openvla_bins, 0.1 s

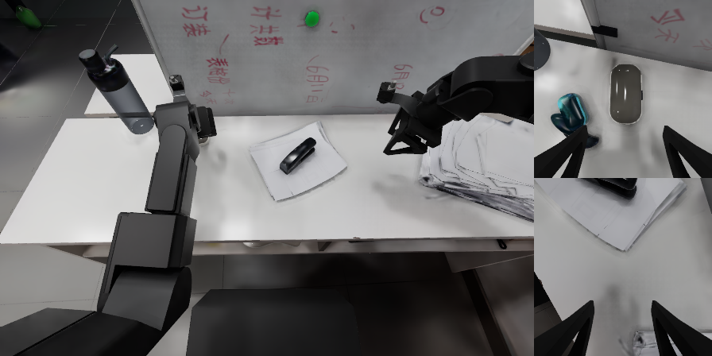R 270 -80 513, -27 35 90, 39 -81 44, 55. L -193 -128 622, -12 -8 99, 97 -20 11, 74. Base. Camera 557, 0 -50 -87

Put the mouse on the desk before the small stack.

140 130 123 128 135 145 144 128 128 128 128 128 128 188 128 128 128
